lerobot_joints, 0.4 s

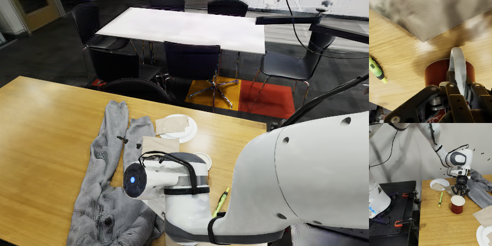R joints 55 62 -39 -103 17 128 125, 520 62 46, -24 -51 -83, 91 -42 0, 14. Camera 453 402 696, 17 -67 -72, -97 -25 1
{"j1.pos": 55.3, "j2.pos": 62.4, "j3.pos": -39.3, "j4.pos": -103.4, "j5.pos": 16.5, "j6.pos": 127.7, "j7.pos": 125.0, "grip.pos": 16}

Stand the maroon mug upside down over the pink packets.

{"j1.pos": 55.3, "j2.pos": 62.4, "j3.pos": -39.3, "j4.pos": -103.4, "j5.pos": 16.8, "j6.pos": 128.1, "j7.pos": 125.0, "grip.pos": 4}
